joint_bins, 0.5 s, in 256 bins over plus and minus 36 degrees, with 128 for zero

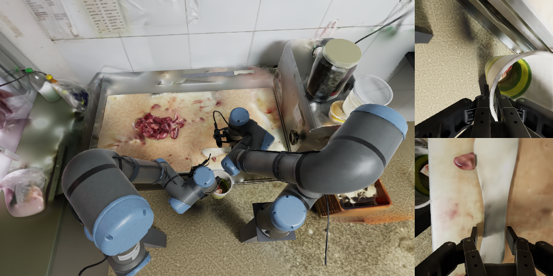R joints -47 -91 -141 -38 90 -53, 345 -187 14, 0 0 -100, 99 10 0, 45. L joints -140 -107 -140 -16 90 -91, 160 -69 -41, 9 -10 -99, 64 -75 13, 8. Camera -125 -44 1058, 46 -2 -89, -5 -100 -1

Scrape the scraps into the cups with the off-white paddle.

130 131 126 128 128 130 17 128 128 128 128 128 128 0
